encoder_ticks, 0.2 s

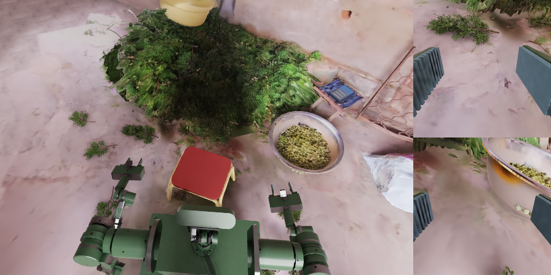R joints 70 -68 -82 -128 13 40 -6, 394 -403 170, 93 -1 -37, 10 -95 29, 86. L joints -74 -82 101 -137 11 60 -18, 486 426 171, 88 1 -47, 3 -100 3, 63. Camera -128 -4 1405, 55 2 -84, 7 -100 2
2845,1271,1115,595,2191,2503,1976,86,1206,1111,3195,489,2170,2729,1847,63

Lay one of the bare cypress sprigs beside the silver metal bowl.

2848,1275,1117,592,2194,2507,1976,86,1079,1183,3124,534,2043,2860,1805,55
